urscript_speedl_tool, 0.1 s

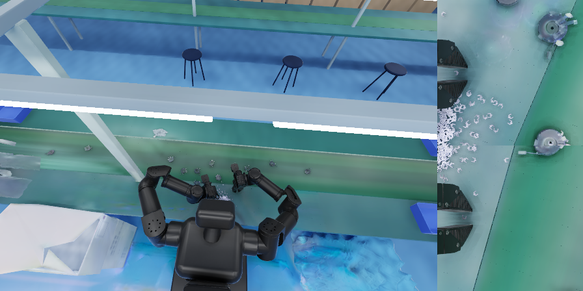R 171 1324 440, 0 100 1, 97 0 22, 19. L -18 1323 379, 1 100 1, 95 -1 31, 18. Camera 1339, 2 85 53, 100 -3 0

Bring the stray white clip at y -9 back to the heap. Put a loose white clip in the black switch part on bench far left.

speedl(in_tool([0.007, 0.009, -0.002, -0.02, -0.01, 0.00]), a=5) # right
rq_move(255) # right
speedl(in_tool([0.000, 0.000, 0.000, 0.00, 0.00, 0.00]), a=5) # left
rq_move(255) # left
